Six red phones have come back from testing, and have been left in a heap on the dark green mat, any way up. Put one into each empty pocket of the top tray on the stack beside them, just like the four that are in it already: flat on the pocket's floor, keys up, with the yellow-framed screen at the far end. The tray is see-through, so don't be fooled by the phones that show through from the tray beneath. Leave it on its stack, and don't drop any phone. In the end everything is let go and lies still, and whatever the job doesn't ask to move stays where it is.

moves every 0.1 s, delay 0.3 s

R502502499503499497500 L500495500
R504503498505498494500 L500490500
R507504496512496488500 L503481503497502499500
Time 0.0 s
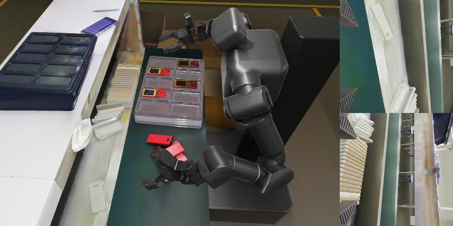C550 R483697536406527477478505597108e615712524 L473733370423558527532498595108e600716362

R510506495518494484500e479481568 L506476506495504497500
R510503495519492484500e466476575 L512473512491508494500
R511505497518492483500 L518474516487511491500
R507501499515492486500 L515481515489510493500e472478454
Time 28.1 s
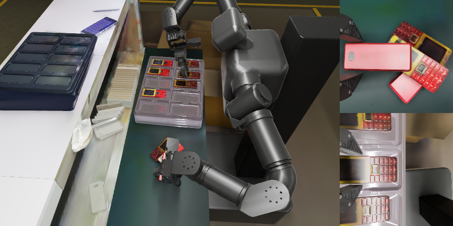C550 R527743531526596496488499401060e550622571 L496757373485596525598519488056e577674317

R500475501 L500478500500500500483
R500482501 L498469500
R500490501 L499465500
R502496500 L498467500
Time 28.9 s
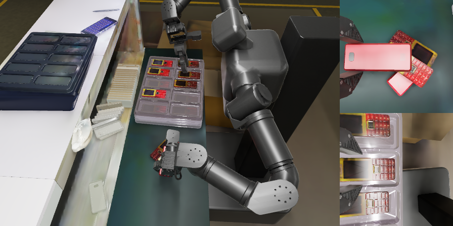C550 R526733531526597495487499401060e553616570 L497741373486596525598518488056e580674318

hold
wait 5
R498497493499505500525 L502497506504499499490
R496494486497510500525 L503494513508498498490
R491486471492522499519 L505487527516495495490
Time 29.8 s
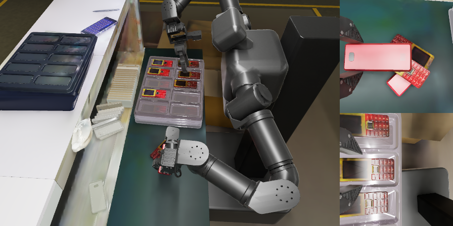C550 R527732531526596496488499401060e554616570 L496739373485596525598519488056e580675318

R487479457489532498508 L507482539523493493490
R483475450487537495500 L507479547527491491490
R484473446485539491500 L508477551529491488490
R484473445484539487500e509496500 L509476552529493487490
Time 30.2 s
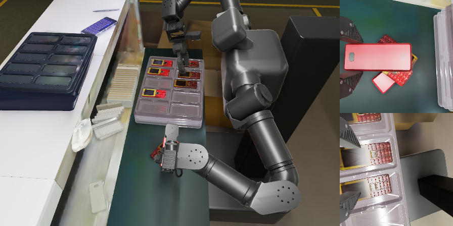C550 R524727519524594478458489410084e556613569 L499734385490589545599513497056e581678319

R485473445483537484500e507500502 L509476551529493486490
R485472443482535480500 L509477552529494485490
R485472443482533477500 L509477552529496485490e499536521
R486473443482529474500 L510477553529497484490e499539526
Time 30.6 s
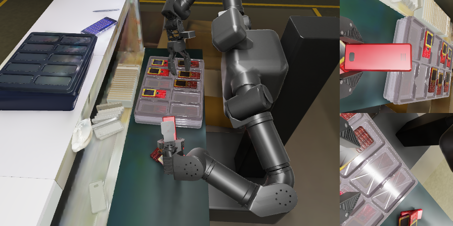C550 R516715495518581444415484450084e559610568 L504724406498563577599491510056e581687324

R487474442481527472500e485520507 L510475554529498483490
R487474442480523470500e479527507 L510477551527500483490
R488472442478520469500 L510478549527501484490
R489479454483514474500 L508484538520501487490
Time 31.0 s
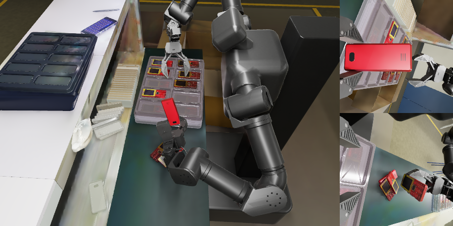C550 R509703472511557418401512496084e555613568 L508713428504526597593465506056e582700332

R494487465487509479500 L506489527514501491490
R497494480493504489500 L502495513507501496490
R500499492498501496500 L501499505
R500500498
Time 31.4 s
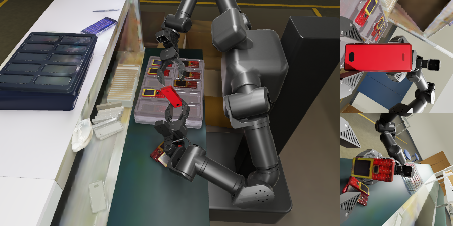C550 R504693453506530405413549510084e546620569 L511706443507496600585449492056e581711342

Re501504503
Re502504503
hold
hold
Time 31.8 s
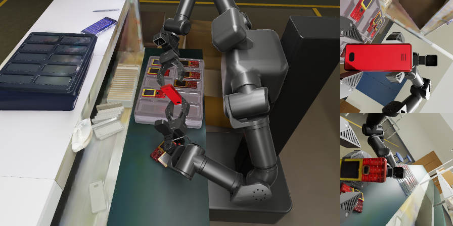C550 R504693451507528404415553509084e544621568 L511706444507494600585448491056e581712344

hold
R500501495501502499500
R500503490501503499500
R504504484501502498500
R504505482502501498500
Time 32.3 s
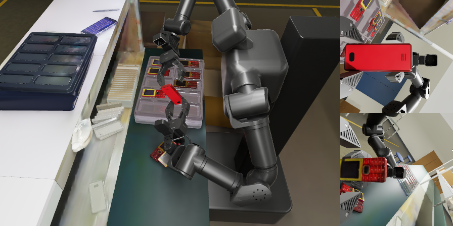C550 R503693451505529404416552511084e543621568 L511706444507494600585448491056e581712344

R504505484
R503504488
R502503492
R501502495
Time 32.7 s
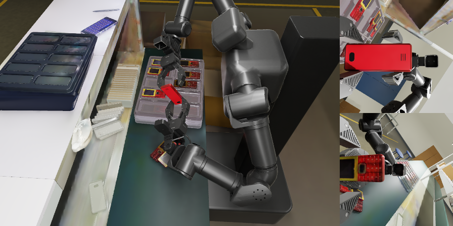C550 R504695444503531405417553514084e539621565 L511706444507494600585448491056e581712344

R501501497
hold
R500500499500500500481
R500500499500500500481
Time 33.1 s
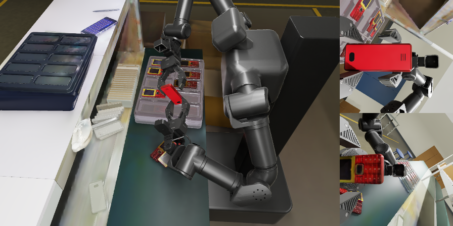C550 R504696442504531405417554514084e537621564 L511706444507494600585448491056e581712344

R500500499500500500460
R500500499500500500467
R500500500500500500477
R500500500500500500484
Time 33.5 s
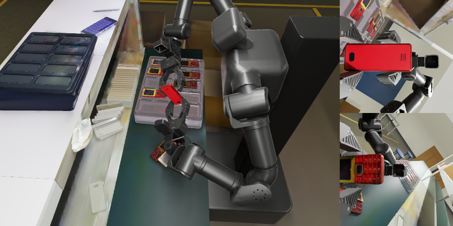C550 R504696442504531405417554514062e536621563 L511706444507494600585448491056e581712344

R500500500500500500484
R500500500500500500484
L500500500500500500529
L500500499500500500529
L500500498500500500525
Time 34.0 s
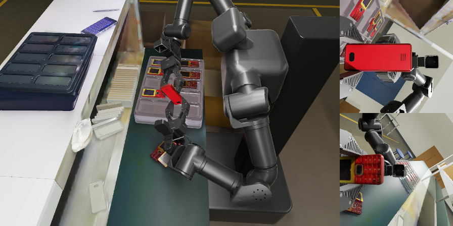C550 R504696442504531405417554514056e536621563 L511706444507494600585448491056e581712344

L499500497500500500511
L498501488
L498502479
R498504506503499505490 L496507472496499503500
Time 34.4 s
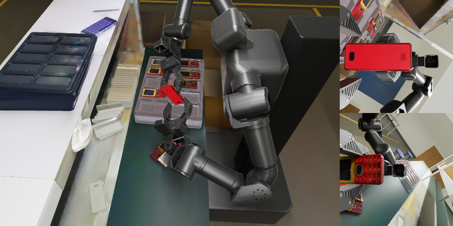C550 R504696442504531405417554514056e536621563 L511705443508493599585448490083e582711343

R497507513506498511490 L495510469494499506500
R492514529514493524490 L494518468486500515490
R488520542521488535490 L493524468480501523490
R482524551525483540490 L493526466476506529492
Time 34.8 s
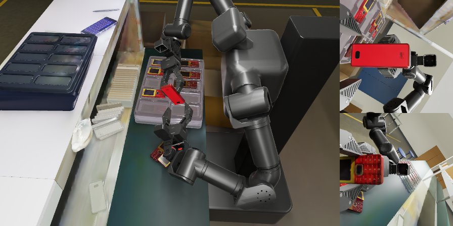C550 R504699446503538408410542514056e539619564 L510708433508500600589454493082e582707338

R481525555528480541490e528488508 L493529465474509531500
R480526558530475540490e522489504 L491530464473512531500
R481523555529472537490 L492531463474515529500
R482526556531469532490 L491530463474519527500
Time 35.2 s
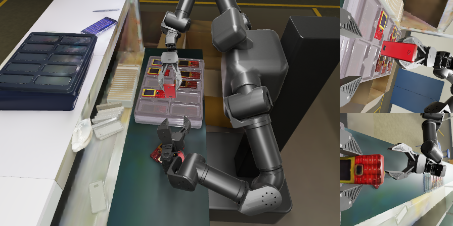C550 R500709464498566425400492496056e546613565 L508718421509533594599487495074e580700331

R483527557533467529490 L490529463474521526500
R483526557535464524490 L491527465475523522500
R485526557536463520490e486484478 L493526466476524519500
R486525552534465515490e480489477 L493519474482519513500e478483492
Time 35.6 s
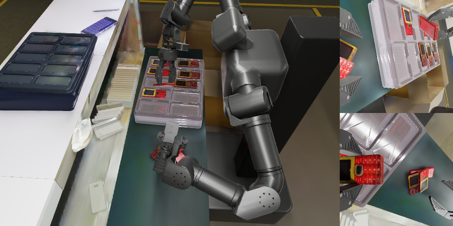C550 R493721489485591462433462436056e548606561 L505733404510572568590523462074e571689324

R489524545531468510490 L495513483488513508500
R492517531522477505490 L496506492494506504500
R496510519514487502490 L498501497
R497504509506494501490
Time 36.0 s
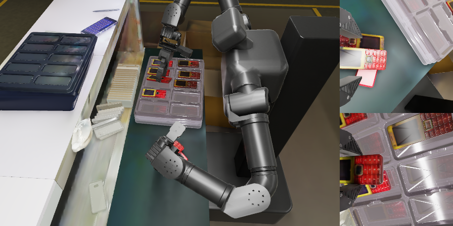C550 R488730508476597494476488404056e543601553 L503740395511587548574525438074e564683321

R499501503
hold
hold
hold
